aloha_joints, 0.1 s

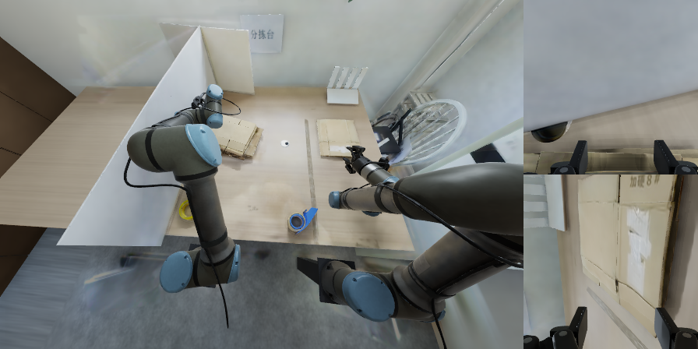R joints -88 -120 -135 45 100 90, 593 -380 113, 85 17 -51, -51 -2 -86, 61. L joints -78 -135 -74 -45 119 -59, 785 475 79, 14 54 -83, 96 -26 0, 60. Camera 102 10 785, 44 7 -90, 10 -99 -3
[-1.355, -2.356, -1.298, -0.788, 2.079, -1.023, 0.68, -1.543, -2.091, -2.359, 0.783, 1.738, 1.563, 0.69]

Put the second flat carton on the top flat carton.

[-1.392, -2.330, -1.335, -0.793, 2.089, -1.064, 0.68, -1.487, -2.099, -2.318, 0.754, 1.840, 1.500, 0.69]
